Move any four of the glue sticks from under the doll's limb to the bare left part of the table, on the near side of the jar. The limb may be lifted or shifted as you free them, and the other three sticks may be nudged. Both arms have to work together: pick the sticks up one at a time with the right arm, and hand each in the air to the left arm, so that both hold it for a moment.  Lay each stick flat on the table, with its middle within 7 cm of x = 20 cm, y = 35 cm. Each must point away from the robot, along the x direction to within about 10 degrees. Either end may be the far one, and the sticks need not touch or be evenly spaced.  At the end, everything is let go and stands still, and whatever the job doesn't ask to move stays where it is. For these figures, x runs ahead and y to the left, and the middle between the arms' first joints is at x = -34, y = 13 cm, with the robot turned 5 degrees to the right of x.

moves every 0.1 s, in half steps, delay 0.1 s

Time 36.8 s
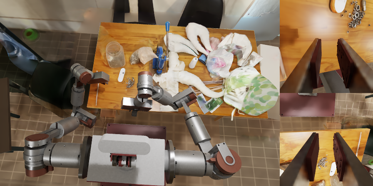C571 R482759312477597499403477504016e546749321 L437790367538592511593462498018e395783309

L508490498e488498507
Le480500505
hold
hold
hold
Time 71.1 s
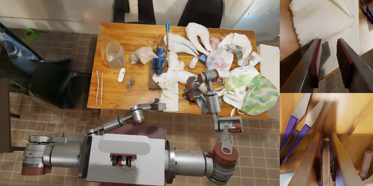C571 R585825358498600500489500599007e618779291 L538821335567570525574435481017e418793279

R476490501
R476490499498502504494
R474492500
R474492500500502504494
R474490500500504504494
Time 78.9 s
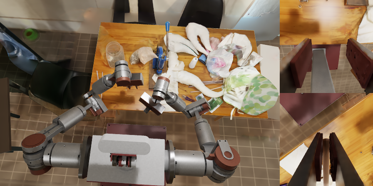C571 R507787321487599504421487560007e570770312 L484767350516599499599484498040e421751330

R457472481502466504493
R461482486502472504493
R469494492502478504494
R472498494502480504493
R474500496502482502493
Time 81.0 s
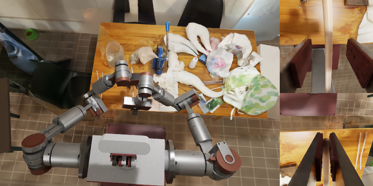C571 R482768315477597499403477504007e552755320 L484767350516599499599484498040e421751330

hold
hold
L500500500500500500460
L500500500500498500460
L500500500500498500480e481490515
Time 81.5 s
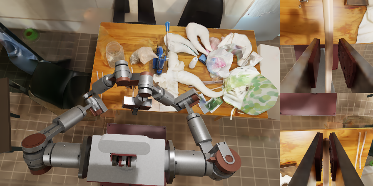C571 R482767315477597499403477504007e552754320 L484767350516599499599484498014e421751330

L500500500500500500494e481490515
L498500502500500500494
L500500500500500500494
hold
hold
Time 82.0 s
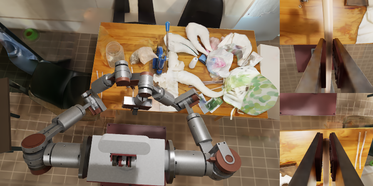C571 R482767315477597499403477504007e552754320 L484767350516599500599484498007e419750331

hold
hold
hold
hold
R500500500500500500528
R500500500500500500528
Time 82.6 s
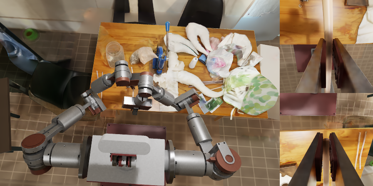C571 R482767315477597499403477504019e552754320 L484767350516599499599484499007e419750332

R500500500500500500514
hold
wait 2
R500494496
R500490492
R499478488
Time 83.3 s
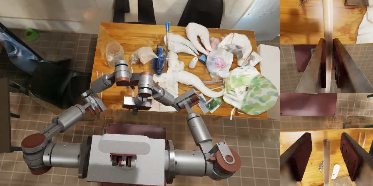C571 R482767314478597499403478504034e551754320 L484767350515599499599485499007e419750332

R499468486
R499464488500500500482
R499464490500500500482
R500478496500500500493
R500494500
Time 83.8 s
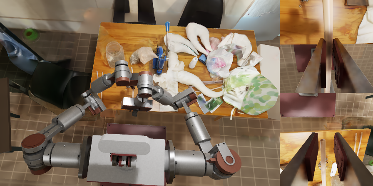C571 R482758312477597499403478504017e547749321 L484767350515599499599485499007e419750332

hold
hold
L496504504e496506498
L487520519498500496494e488522493
L472540538498500492494e475544483
L453562551497498490494e462560474
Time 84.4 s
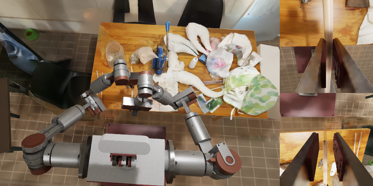C571 R482758312477597499403478504016e546749321 L482770353517598499598483497007e417753330

L435582558497496490494e456572465
L416600561500496494494e451578455
L393614557e447578447
L377620546500494502494e446576441
L368620534500494506494e448568439
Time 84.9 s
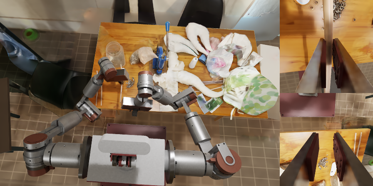C571 R482758312477597499403478504016e546749321 L460795369523597499597477499007e405772320

L369612518500496508494e452560441
L382594507501496510494e461548446
L406574498498498508494e469534458
L442544496498498506494e482520475
L478516499e493508490
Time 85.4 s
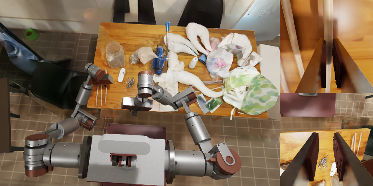C571 R482758312477597499403478504016e546749321 L429820372516599500599484501006e394785307

L496502500
hold
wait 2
L500508500
L500516500502502498494
L500518500
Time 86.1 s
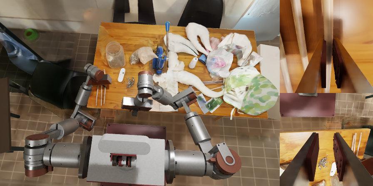C571 R482758312477597499403478504016e546749321 L429821372516599500599484501006e393786306

L500518498e472502502
L502510498e468500506
hold
L498500500500500500514
L500500500500500500511
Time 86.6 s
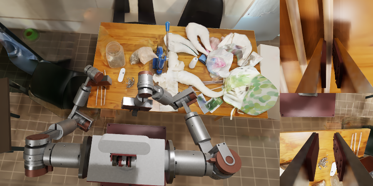C571 R482758312477597499403478504016e546749321 L429824372516599501599484501010e389787305

hold
hold
hold
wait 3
L500480500
L500460500e487486523
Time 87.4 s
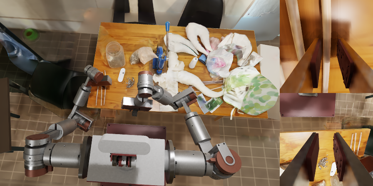C571 R482758312477597499403478504016e546749321 L429824372516599501599484501018e389786305

L526440496504500494500e495486520
L550428491507500486500
L560424490509500481500
L559424488509500483500
L561422488509502483500e519486517
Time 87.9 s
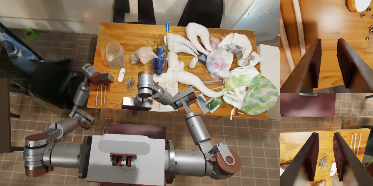C571 R482758312477597499403478504016e546749321 L439806370526596506596474500018e392784309

L561422488507502484500e511484521
L559424488507502484500
L559424488509500483500
L534456494505500490500
L508490498e487496509
